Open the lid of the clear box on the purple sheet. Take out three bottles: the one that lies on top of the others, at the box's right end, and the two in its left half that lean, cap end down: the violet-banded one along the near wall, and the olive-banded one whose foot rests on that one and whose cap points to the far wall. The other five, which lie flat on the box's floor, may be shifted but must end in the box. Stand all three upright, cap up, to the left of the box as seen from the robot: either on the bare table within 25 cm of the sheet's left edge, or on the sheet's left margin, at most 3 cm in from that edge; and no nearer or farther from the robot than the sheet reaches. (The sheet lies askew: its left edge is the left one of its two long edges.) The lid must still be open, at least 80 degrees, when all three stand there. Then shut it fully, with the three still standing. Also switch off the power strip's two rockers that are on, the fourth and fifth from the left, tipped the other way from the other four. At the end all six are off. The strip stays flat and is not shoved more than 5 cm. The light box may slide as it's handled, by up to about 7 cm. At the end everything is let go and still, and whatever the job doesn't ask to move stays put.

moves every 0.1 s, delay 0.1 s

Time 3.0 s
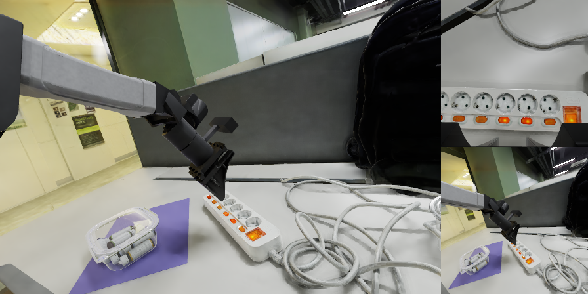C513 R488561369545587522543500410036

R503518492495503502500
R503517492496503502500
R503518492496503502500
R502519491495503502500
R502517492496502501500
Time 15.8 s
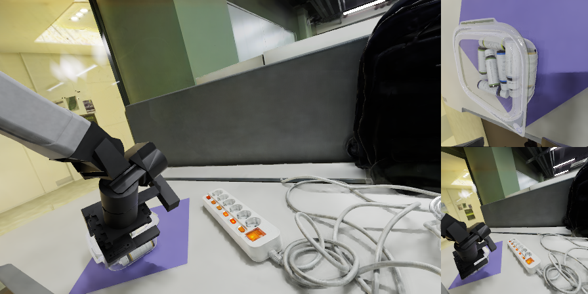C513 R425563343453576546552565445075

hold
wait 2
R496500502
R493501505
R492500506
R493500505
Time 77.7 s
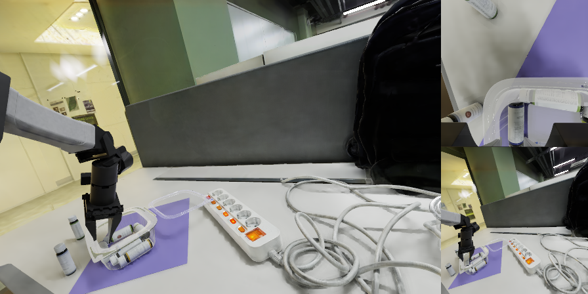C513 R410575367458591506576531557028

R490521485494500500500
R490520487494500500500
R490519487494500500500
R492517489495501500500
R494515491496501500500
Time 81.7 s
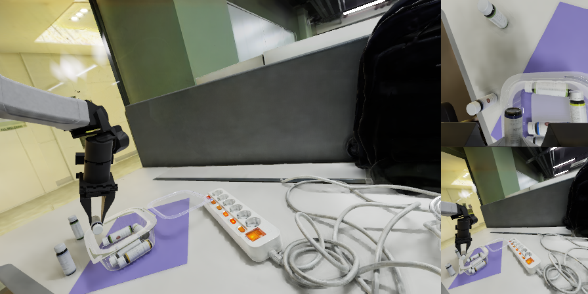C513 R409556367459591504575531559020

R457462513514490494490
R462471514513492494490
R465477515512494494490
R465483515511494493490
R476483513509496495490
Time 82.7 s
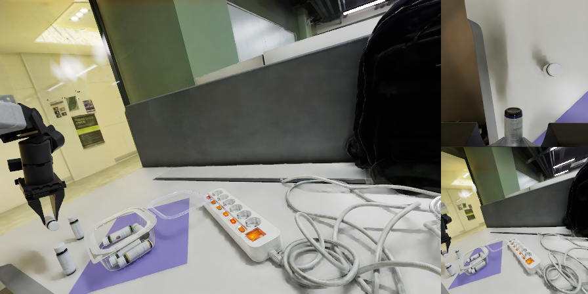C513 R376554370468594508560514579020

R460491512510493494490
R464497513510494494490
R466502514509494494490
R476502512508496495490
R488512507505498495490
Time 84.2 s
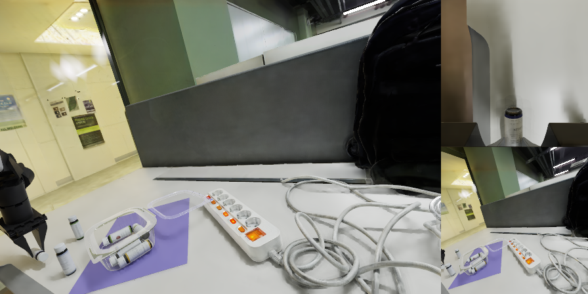C513 R358576374474596513550502587020

R501506499
R502506500
R503506501
R503507501
R505508501500501497490
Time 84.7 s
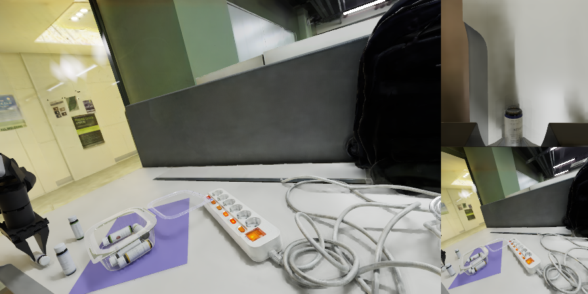C513 R358579374474596513550502587020

R505505501
R505505501
R505505501
R505505501
R505505501
R504505501
R504505501
R504505501
R504504501500500498520
R504504501500500498520
R504504501500500498518
R499496502
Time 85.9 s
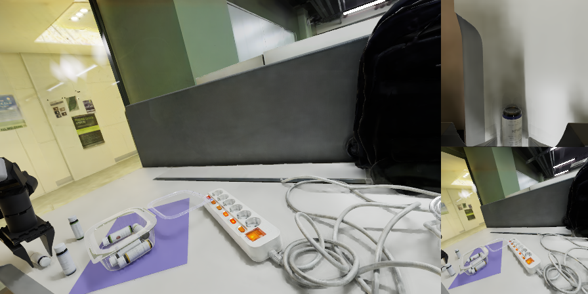C513 R360583373478597512551501586039

R497491502
R496491502
R496491502
R496491502
R496486504504499506500
R496480505507499510500
R495475504509499513500
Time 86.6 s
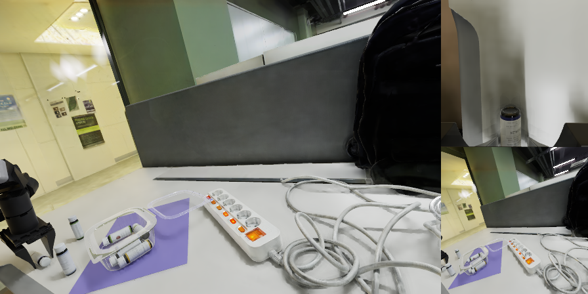C513 R359583374474595516550499586038

R498470502508498514500
R500471502510499516500
R500476501511499519500
R501483495509499520500
R501488491508498520500
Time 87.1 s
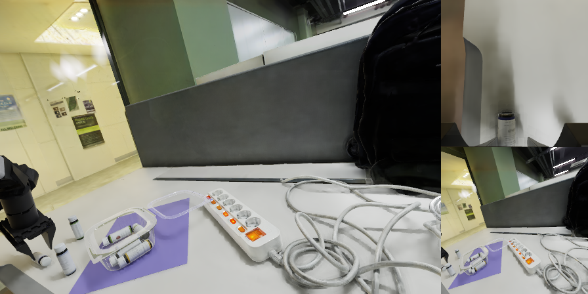C513 R358578377457585530551496586038

R501492489507498520500
R501493489507498520500
R501497488504499516500
R501499487501499511500
R499498489500499508500
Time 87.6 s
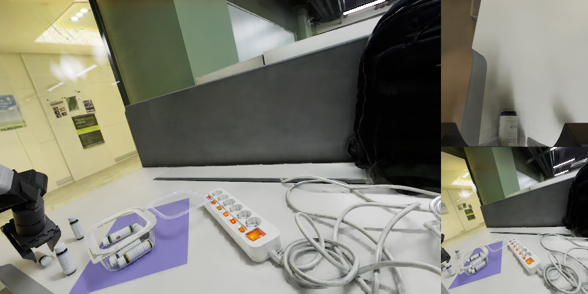C513 R359582375440571537551498586038

R498496492501499507500
R499497494501500507500
R502499493501500506500
R503502492500501505500
R503502492499500505500
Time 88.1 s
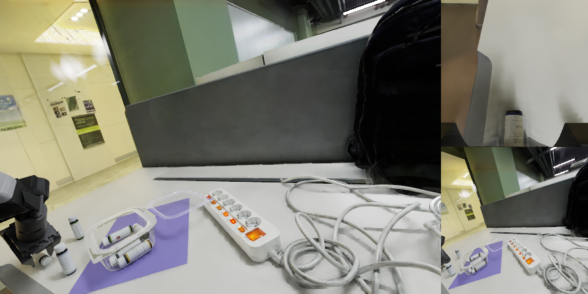C513 R358583374436566539550498587038

R503501493499500504500
R502500493499500503500
R503501493
R503500493
R502500493
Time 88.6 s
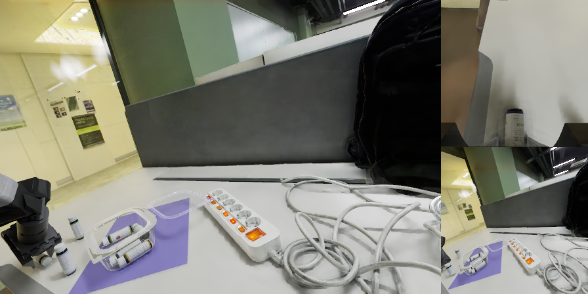C513 R358583374434564539550498587038

R502500494
R502500494
R502500496
R501500497
hold
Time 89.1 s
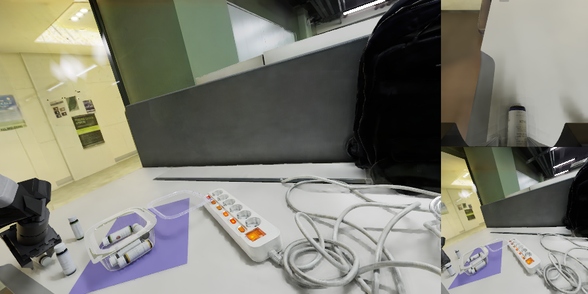C513 R358583373433564539550500587038

hold
R501500500499500499463
R500500500499500500463
R499499501500500500478
R499499502500500500481
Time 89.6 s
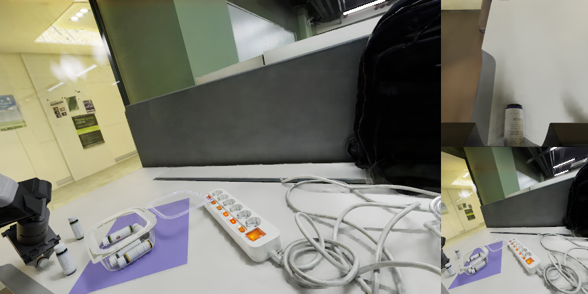C513 R359583372433564538550501587021

R499500501500500500481
R499499502501500500481
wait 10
R496483505502499498490
R492466509505497496490
R493462511507494491490
R491460515512490488490
R492472516513486485490
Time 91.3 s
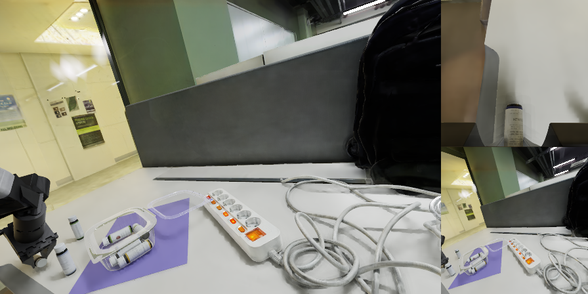C513 R359580370438572532548502588021

R495487514512483483490
R497490514513482481490
R497491514513481481490
R497493514512481480490
R497496513511481480490
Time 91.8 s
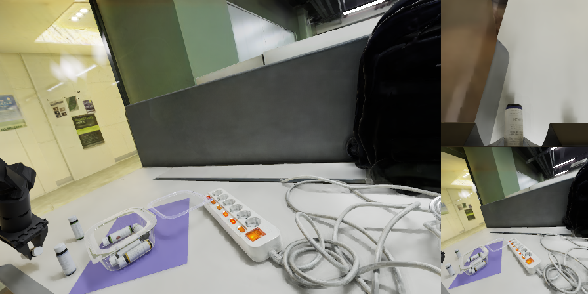C513 R358574372450582526527486595021

R498498513511481479490
R499498512510481479490
R499497512510481479490
R499496513510481479490
R499496513510481479490
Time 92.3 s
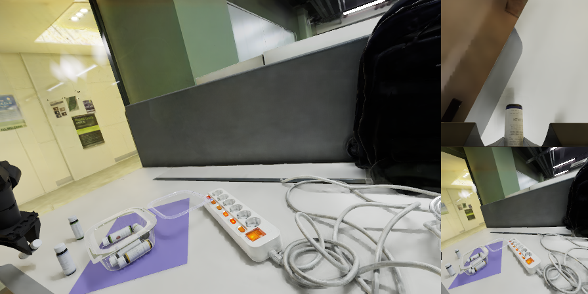C513 R358571373466591523501476597021

R499497512510481479490
R499497512510481479490
R499497511509481478490
R499496511508482478490
R499496511508482478490
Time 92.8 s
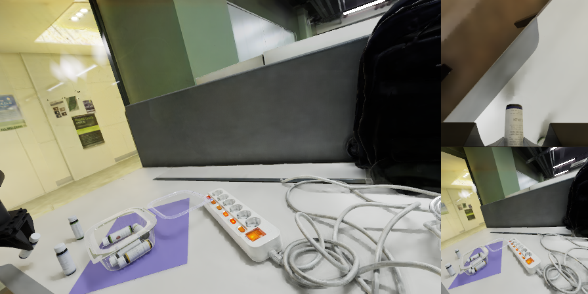C513 R358569374485596525473472592021

R499495512508482478490
R499495511508481478490
R499495511508481478490
R499495510508481478490
R499495510507481477490
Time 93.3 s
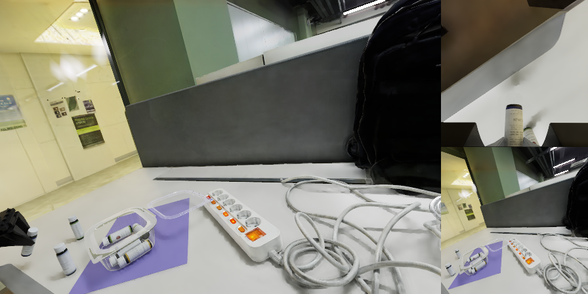C513 R358566376503595531448475582021

R499494509507482477490
R501499507506482476490
R503503504505482475490
R503503503504481475490
R503504502503481474490
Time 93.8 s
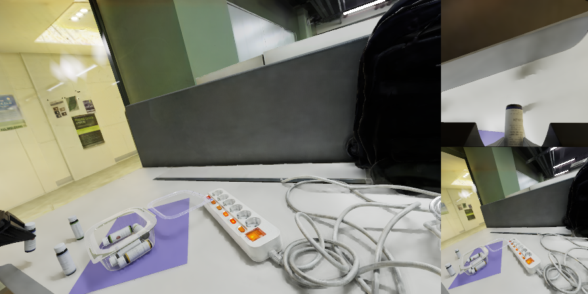C513 R357562378519589541428485567021

R502496503505482476490
R500486505507483478490
R502503502504486480490
R503517500501489483490
R504526498499492486490
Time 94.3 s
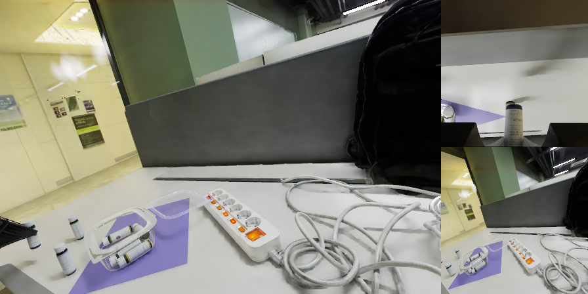C513 R357561380530581551415498553021

R503533496498494489490
R503538494497495491490
R502537493496496492490
R502527494497497494490
R501522495498497495490
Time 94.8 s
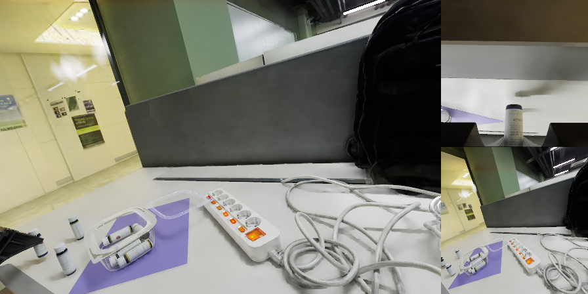C513 R358570379533579551414503550021

R500520496498497496490
R501521495498498495490
R503515498499499498490
R504509501500500500490
R504506501
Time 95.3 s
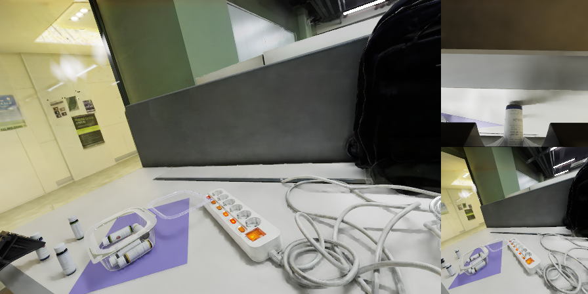C513 R358572380532579553413502550021

R503506499
R502506498
R502507498
R502507498
R502507498
R502506498
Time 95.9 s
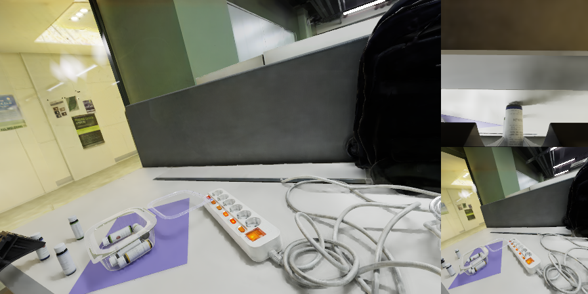C513 R358572380532579553413501550021

R502504499
R501504499
R501504499
R501504499499500500540
R501504499499500500540
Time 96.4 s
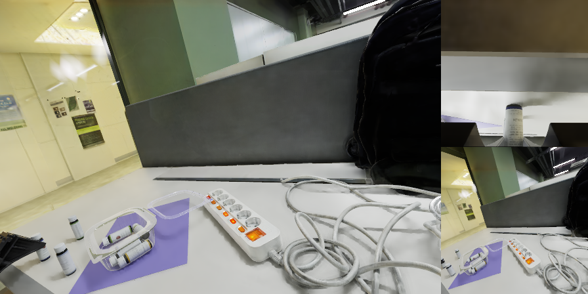C513 R358572380532579553413502550025

R501504499499500500540
R500502500499500500528
R500501500499500500509
R500501501500500500505
hold
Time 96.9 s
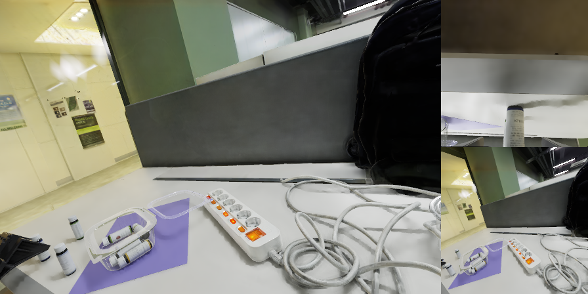C513 R358573380532579553413502550075

hold
hold
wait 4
R495484500502500502500
R492470500503500503500
R488455500505500504500
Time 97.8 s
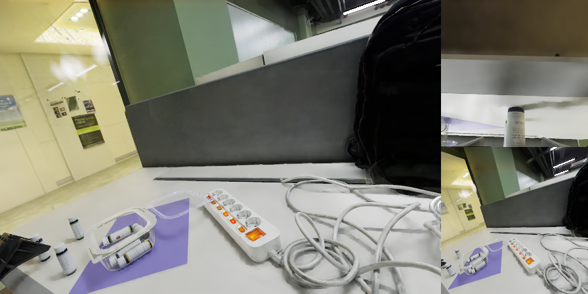C513 R359574379534579551413505550075

R482440502508500507500
R481421503510500509500
R480426504511500509500
R481422501511501509500
R492432499508505511500
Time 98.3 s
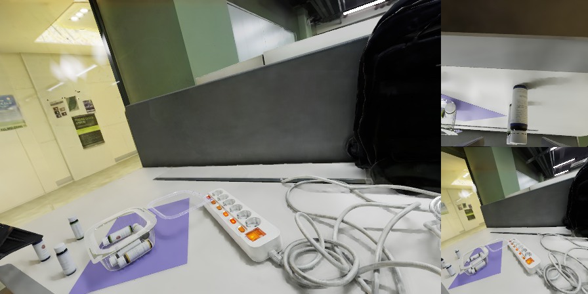C513 R358560378533579551413504549075

R502437499506509513500
R508446502507514518500
R511454504508518521500
R518462505508521522500
R520467504508522522500
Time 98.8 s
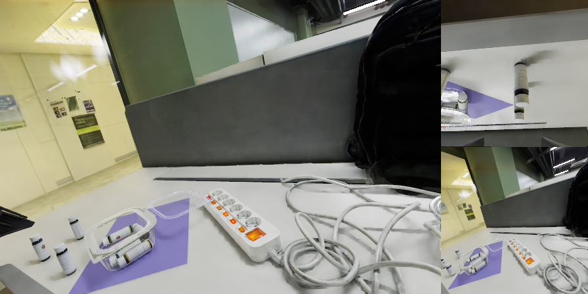C513 R362551377531583546422495562075

R519468502507522523500
R518467501507522523500
R518466501507523523500
R517467501508523522500
R517467502508523522500
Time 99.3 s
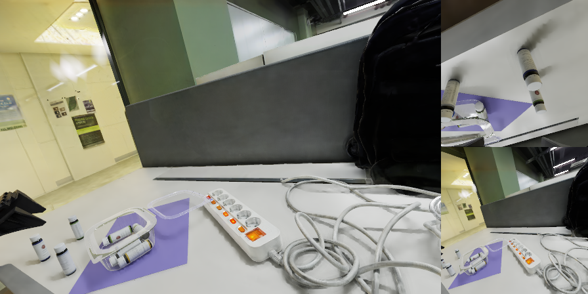C513 R373551377527588539444481581075

R516467502508523521500
R517467502508523521500
R517467502508523521500
R517467502508523521500
R516467502508523520500
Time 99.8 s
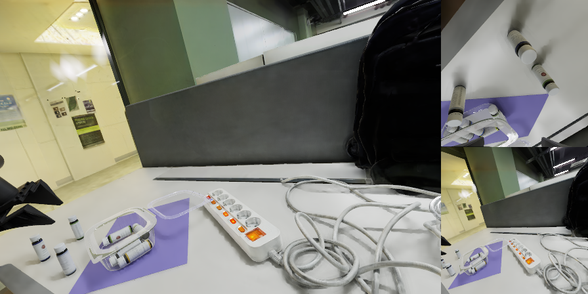C513 R384550377520592533478472593075

R516467502508523520500
R515467502508523520500
R516467502508523519500
R516467503508524519500
R516467503508523519500
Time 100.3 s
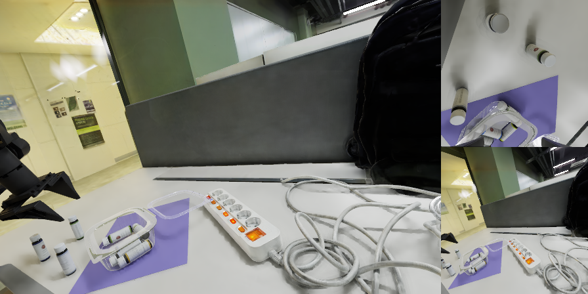C513 R393550377513595529507470595075

R516467503508523519500
R516467503508523518500
R515467503508523518500
R515468503508523518500
R515468503508523518500
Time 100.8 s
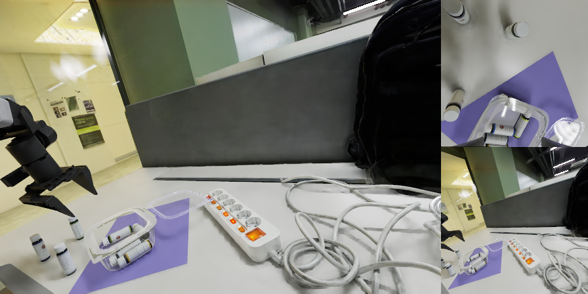C513 R403549376505596528540473588075

R515467504508523517500
R515467504508523517500
R515467505508523517500
R515467506508523517500
R516477506506523517500
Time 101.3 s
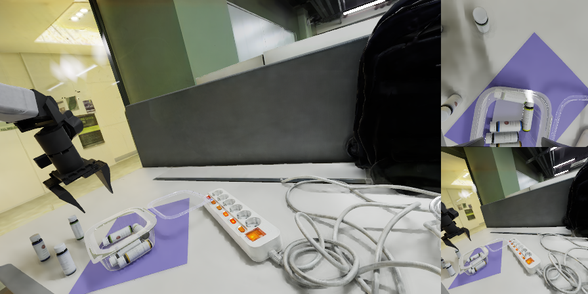C513 R414549377495596528570483569075

R516488505503523516500
R516490504503523516500
R515489506503523516500
R515489507503523516500
R516489507503522516500
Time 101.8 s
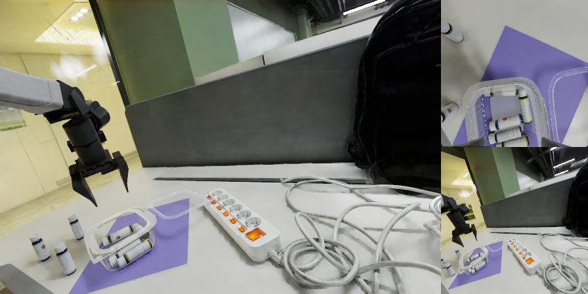C513 R422549376488594531588496548075

R517491507503522516500
R517492507502522517500
R517493507502522517500
R516493507502522517500
R517493508502522517500
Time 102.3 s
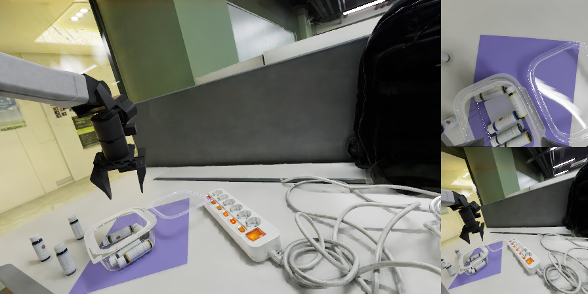C513 R432549376479591536597514521075

R517493507501522517500
R518493507501522517500
R518492508502522517500
R518491509502521517500
R518491508502521517500
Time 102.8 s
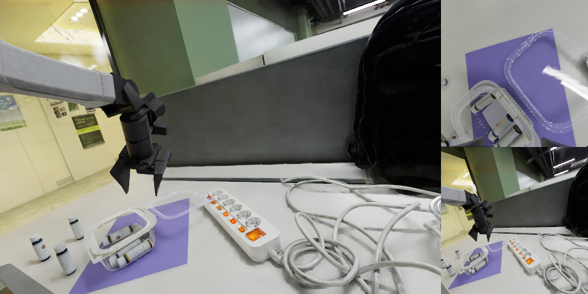C513 R442550376473587542594533494075

R519493508502521517500
R519493508501521517500
R519494506500521518500
R520495507501520518500
R521493508501520518500
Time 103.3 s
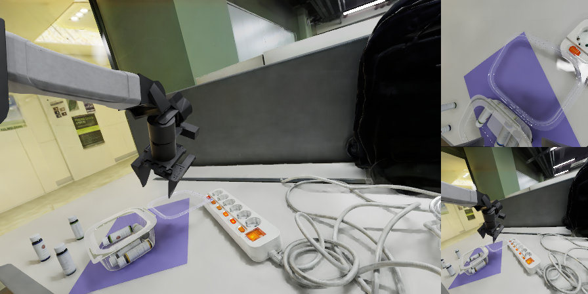C513 R451552377468581550581551469075

R521491508501520519500
R521491508502520519500
R522491509502520519500
R521492507501519519500
R521494506501519520500
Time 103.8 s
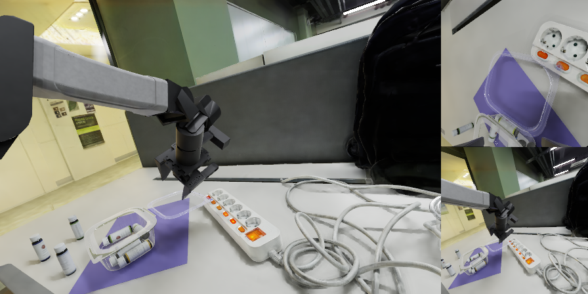C513 R462553378465573559557566452075

R518503505500517519500
R512508502498515518500
R504510499497511515500
R497514499497507511500
R494516499497504508500
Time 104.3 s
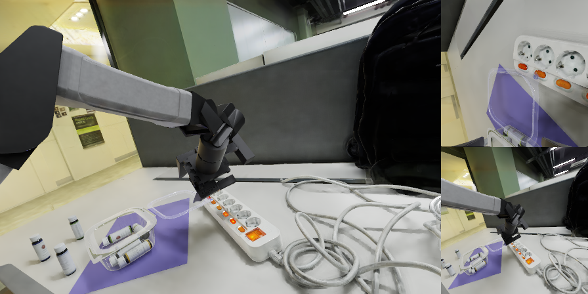C513 R468556379464566566536575444075

R494516500497502506500
R494516499497502505500
R495514499498502504500
R495512499498502503500
R495511499498501503500
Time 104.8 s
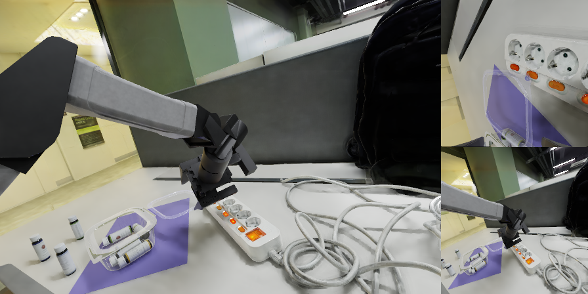C513 R468560379463566566533575443075

R495512499497501503500
R495512499498501503500
R496509499498501503500
R495505499498501503500
R495504499498501503500
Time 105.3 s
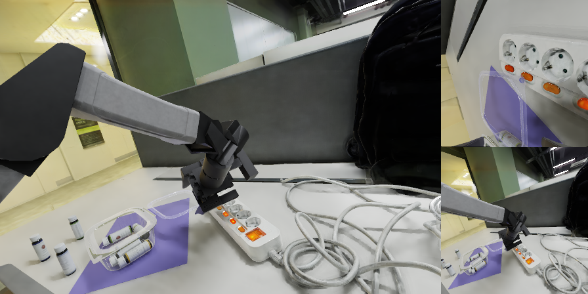C513 R468563379463566566533575443075

R496503499498501502500
R496503499498501502500
R496503499
R496502499
R498501500
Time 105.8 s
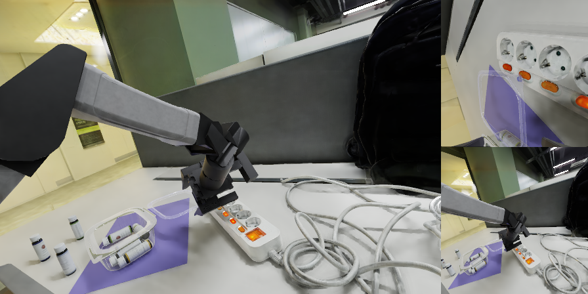C513 R467564378462566565531575442075

hold
hold
hold
R493509507
R485519514499499498500
R481518520499499498500
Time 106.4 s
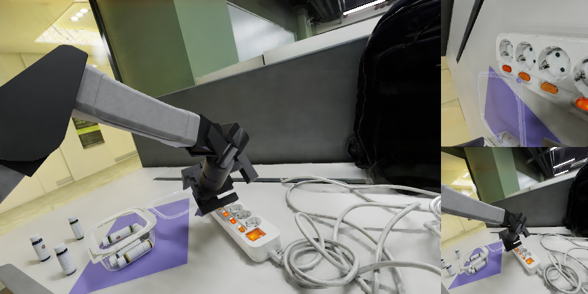C513 R468565380464565567531576443075

R479515525499499498500
R481508525
R485501524
R493477522503500494500
R500455522507498491500
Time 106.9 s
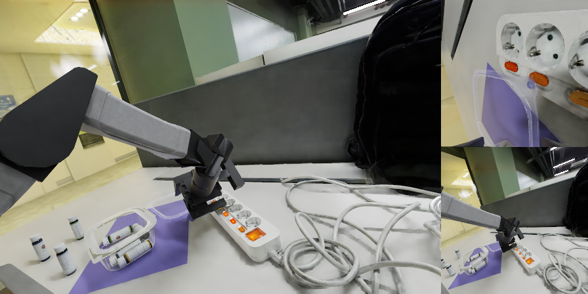C513 R458570387461566564532575442075

R504447519510495487500
R506446516512492484500
R504446512513489481500
R502442511515486479500
R502438511517484477500
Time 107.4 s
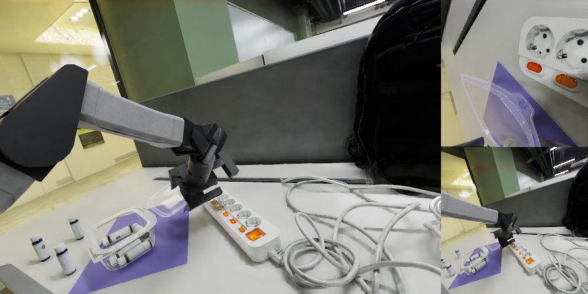C513 R457564389461568562543573447075

R502436510519483476500
R501436508519483475500
R499438505518483475500
R496445501516483476500
R494451497515483477500
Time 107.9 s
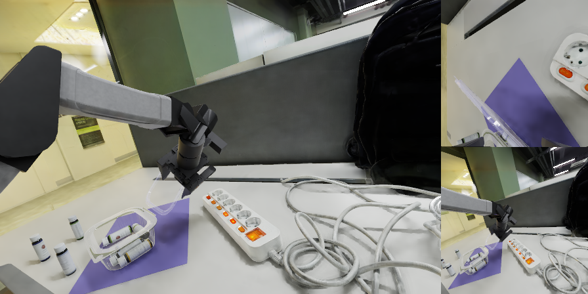C513 R455553388462568563567567469075

R493452495515483477500
R491454491514483478500
R488456488513483478500
R486458486513483478500
R483459483513483478500
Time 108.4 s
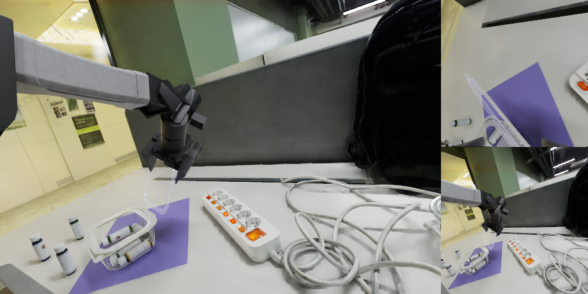C513 R452544385463567565583555490075

R480458480513483478500
R476459477513485480500
R474461475513487482500
R476466477511490485500
R475472476508494489500
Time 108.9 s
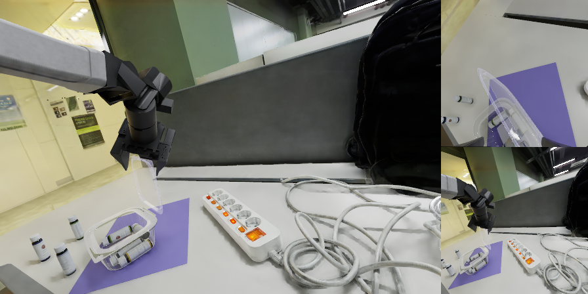C513 R441535375463566565591540510075

R473478475506496492500
R473482475504498494500
R472487475504499495500
R471491475504500495500
R473494475503501497500
